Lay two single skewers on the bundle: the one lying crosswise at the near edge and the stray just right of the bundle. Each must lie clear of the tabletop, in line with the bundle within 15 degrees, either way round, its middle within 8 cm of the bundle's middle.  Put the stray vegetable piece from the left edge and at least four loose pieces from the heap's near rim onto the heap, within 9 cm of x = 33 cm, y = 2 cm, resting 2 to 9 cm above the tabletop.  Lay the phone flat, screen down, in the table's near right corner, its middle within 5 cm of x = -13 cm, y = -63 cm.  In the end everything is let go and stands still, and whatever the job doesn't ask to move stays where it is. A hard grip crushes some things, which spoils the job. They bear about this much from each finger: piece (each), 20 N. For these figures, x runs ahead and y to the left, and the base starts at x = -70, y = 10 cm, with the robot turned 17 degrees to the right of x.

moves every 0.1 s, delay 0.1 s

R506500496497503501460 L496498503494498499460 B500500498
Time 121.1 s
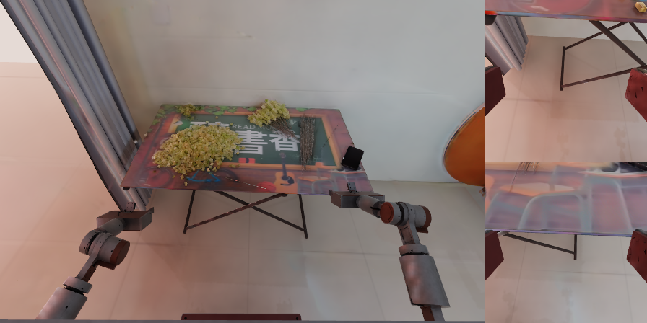C547 R606693388498570572600501502084e613652253 L402702372502567574600498499085e393654236 E500547

R511500492494505502460 L489496505489496499460
R520500487489509504460 L483491511482493498468
R527500482485513505471 L478489515475490497483
R531499480484514505487 L476485519473489496493
R533500479482515506500 L475484520471489496500
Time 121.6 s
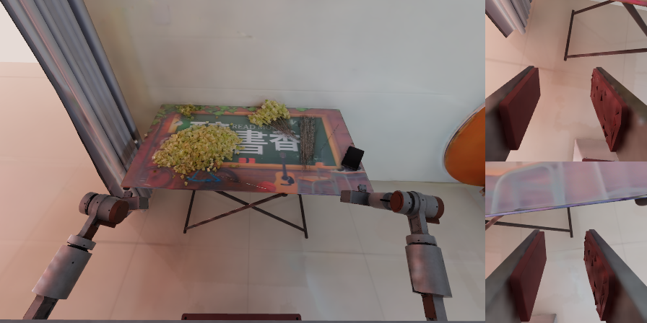C547 R617694381504583556598507483024e613650259 L396700376499589546599495513034e392648261 E500547

R535500479482515506500 L476484519473489497500
R535499479482515506500 L478484519476490497500
R535499478482516506500 L483488515482493498500
R535499479482516506500 L487492509488495499500
R531500481483514505500 L491496504495497500500
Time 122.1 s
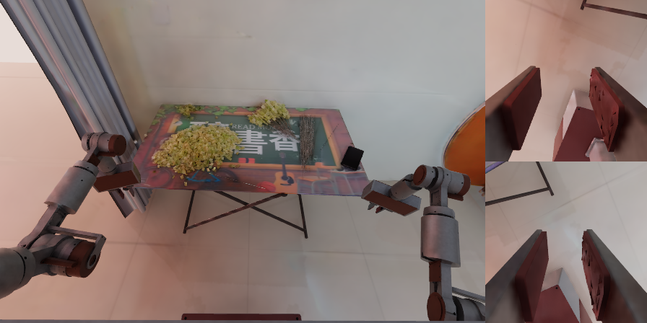C547 R635694368504598521587507452022e617643275 L386695384500600502595499530033e390626300 E500547

R528499484486512505500 L495498502
R520499488490508504500 L496500500
R514499492493505502500 L496501499
R507499497497503500500 L496501499
L495501500
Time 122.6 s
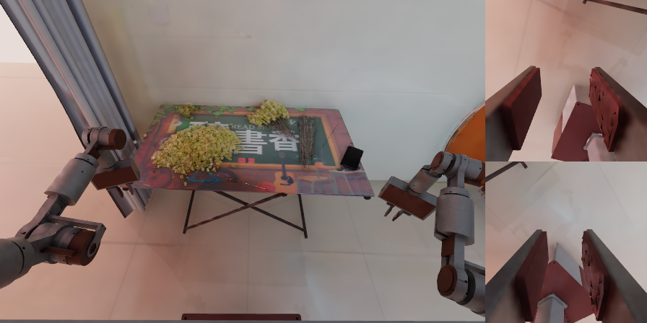C547 R643699365499600500577500436022e621640289 L383698390500600500595500531033e387627309 E500547

L497501500
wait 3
B505500500
B510500501
B515500501
B518501501
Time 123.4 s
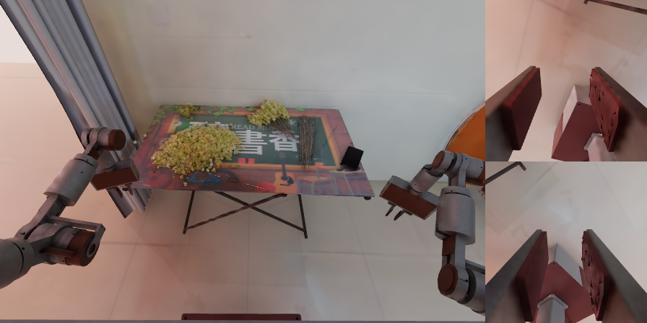C547 R644698366500600500576500435022e621640290 L382698390500600499595500532033e386627309 E500547

B520501501
B520501501
B520501502
B519501502
B519501502
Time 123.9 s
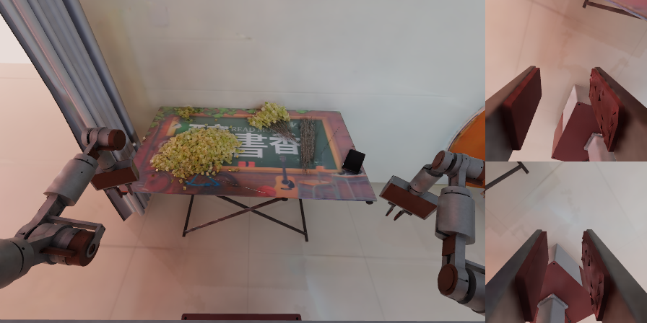C547 R645695361500600500576500435022e622636285 L383695387500600499595500531033e387623305 E500547

B519501502
B519501502
B520502502
B520502502
B520502502
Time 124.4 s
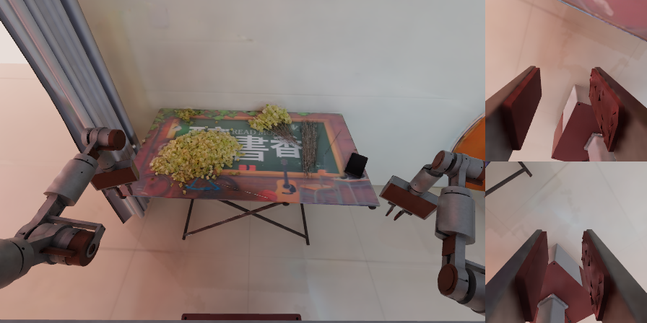C547 R642699364500600500576500436022e620640288 L381699387500600499595500532033e385627306 E500547

B519502502
B519502502
B519502502
B519502502
B520502502
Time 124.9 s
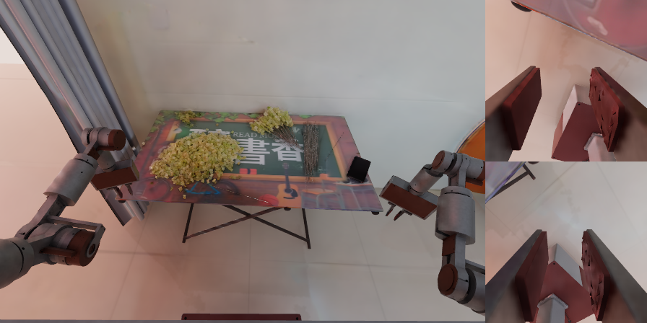C547 R644698364500600500576500435022e621640288 L382698389500600499595500531033e386627308 E500547

B520502502
B520502502
B519501502
B519501502
B519502502
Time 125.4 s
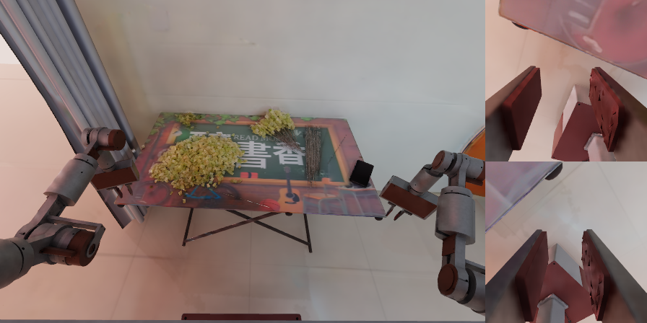C547 R640698365500600500576500435022e617639289 L378698389500600499595500532033e382626308 E500547

B519502501
B520502501
B520502502
B520502502
B519502502
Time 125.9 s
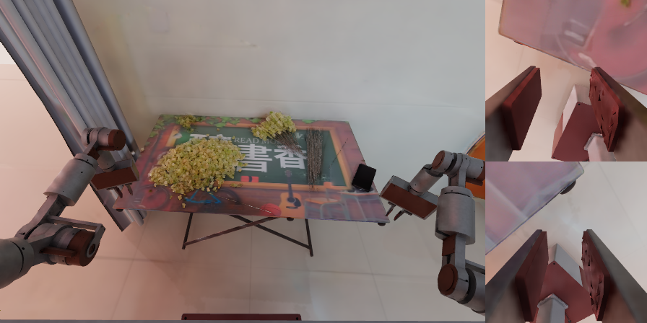C547 R646697363500600500576500435022e623638287 L384697387500600499595500532033e388625306 E500547

B519502502
B519502502
B519502502
B520502502
B520502502
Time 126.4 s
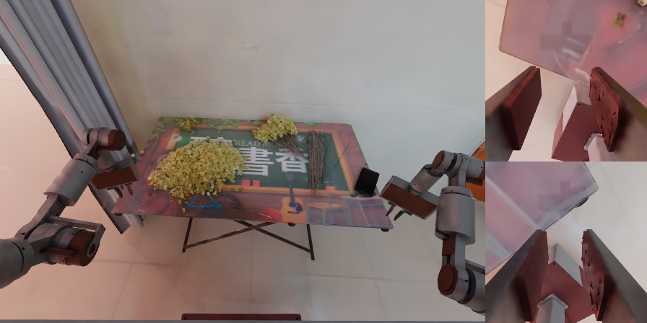C546 R642694365500600500576500435022e619636289 L381694391500600499595500531033e384623310 E500547

B520501502
B519501502
B519502502
B519502502
B519502502
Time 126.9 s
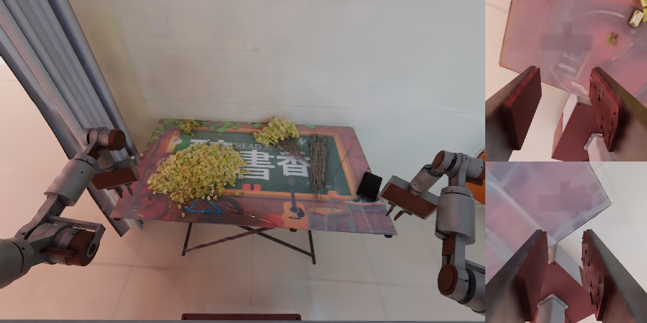C546 R645695365500600500576500435022e623637289 L383695388500600499595500532033e388624307 E500547

B520502502
B520502502
B520502502
B519502502
B519502502
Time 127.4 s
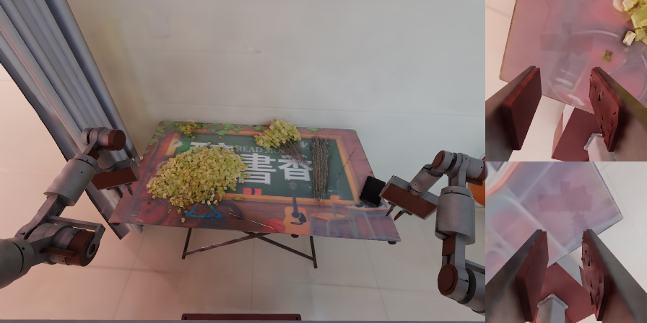C547 R642697363500600500575500434022e618639287 L381697391500600499595500530033e383626310 E500547

B519502502
B519502502
B520502502
B520502502
B520501502
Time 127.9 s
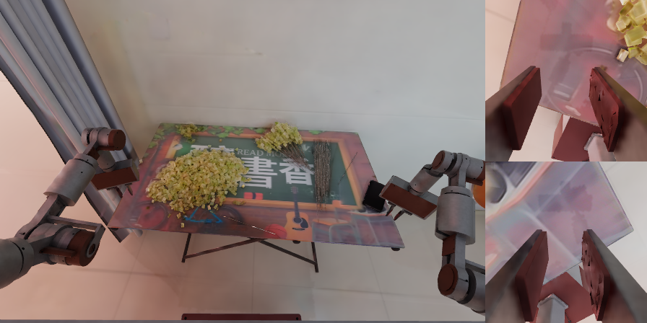C547 R642698362500600500576500435022e619640286 L381698387500600499595500531033e385627305 E500547

B519501502
B519501502
B519502501
B519502502
B520502502
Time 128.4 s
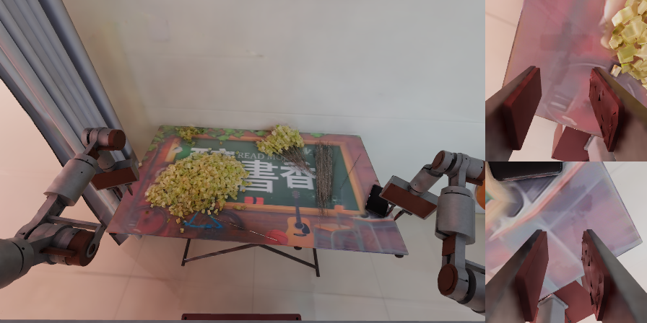C547 R643698360500600500575500434022e620639285 L382698387500600499595500531033e385626306 E500547

B520502502
B520502502
B520502502
B519502502
B519502502
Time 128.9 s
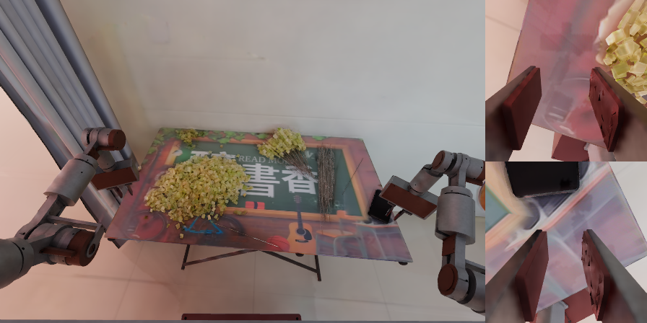C546 R644697366500600500576500435022e621638290 L382697390500600499595500532033e386625309 E500547

B519502502
B519502502
B520502502
B520502502
B520502502
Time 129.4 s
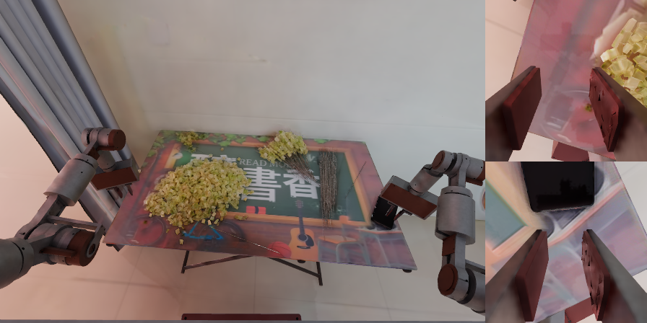C547 R646697365500600500576500435022e624638289 L384697388500600499595500532033e389625307 E500547

B519502502
B519502502
B519502502
B519502502
B520502502
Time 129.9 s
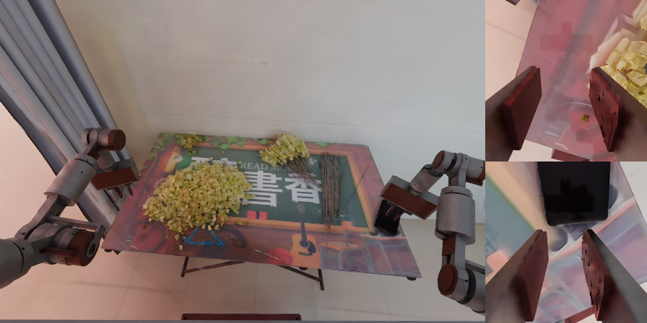C547 R639699367500600500576500435022e617640291 L377699390500600499595500532033e382628309 E500547

B520501501
B520501501
B520501502
B519502502
B519502502
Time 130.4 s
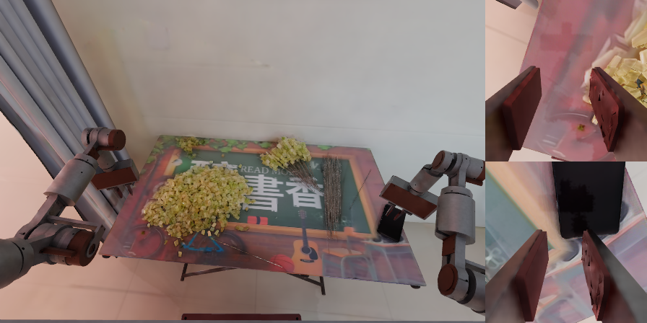C547 R642697362500600500576500435022e619638286 L380697387500600499595500531033e384625306 E500547

B519502502
B519502502
B520502502
B520502502
B520502502
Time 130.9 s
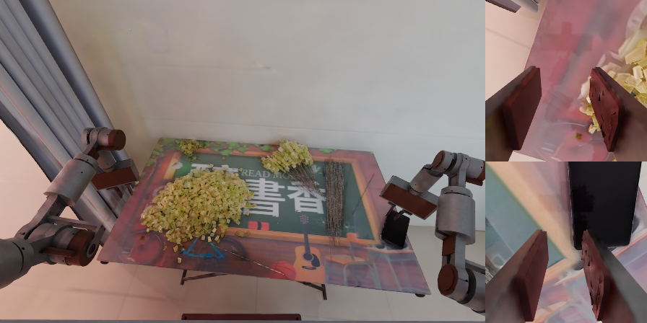C547 R644699363500600500576500435022e621640287 L382699388500600499595500532033e386627306 E500547

B520502502
B519502502
B519502502
B519502502
B519502502
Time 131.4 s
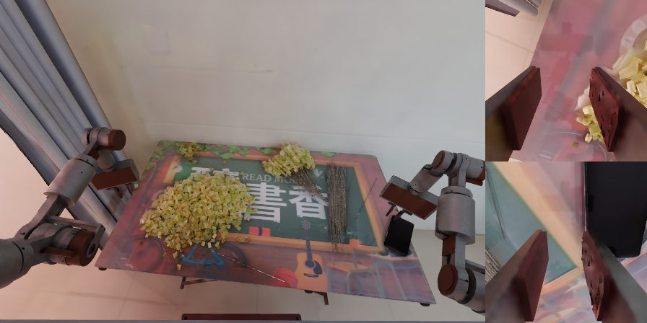C547 R642695369500600500576500435022e620636293 L381695392500600499595500532033e385623311 E500547

B520502502
B520502502
B520502502
B519502502
B519502502
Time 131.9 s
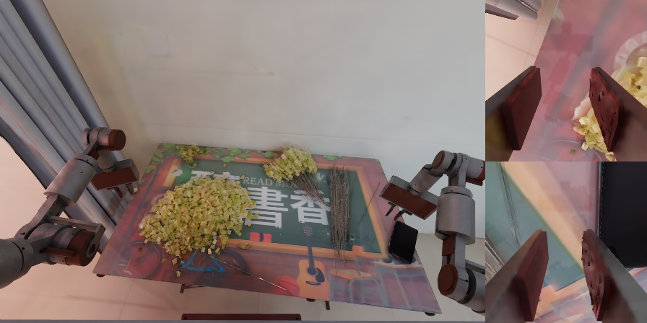C547 R644697364500600500577500436022e622638288 L382697385500600499594500533033e387625304 E500547

B519501502
B519501502
B520501502
B520502501
B520502502
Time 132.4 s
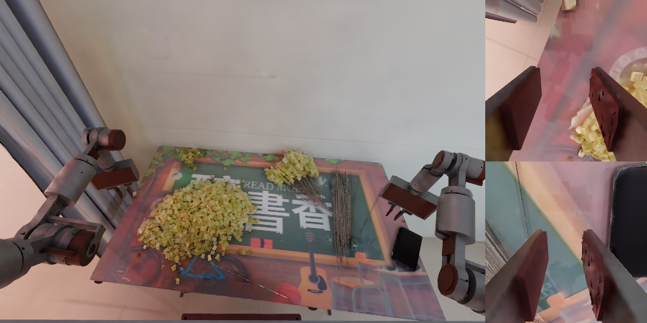C547 R643694365500600500577500436022e621636289 L381694387500600499595500532033e386623306 E500547

B520502502
B519502502
B519502502
B519502502
B519502502
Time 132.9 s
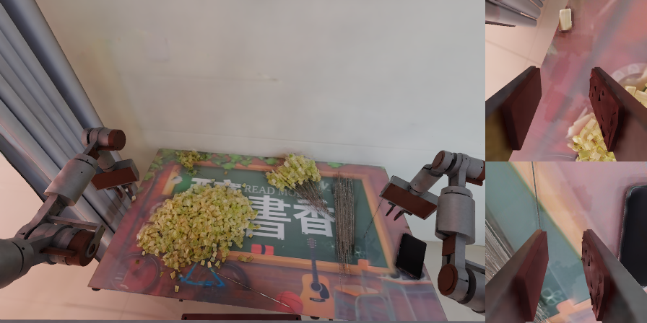C547 R641691363500600500576500435022e619632287 L380691387500600499595500532033e384620306 E500547

B520502502
B520502502
B520502502
B520502502
B514502501
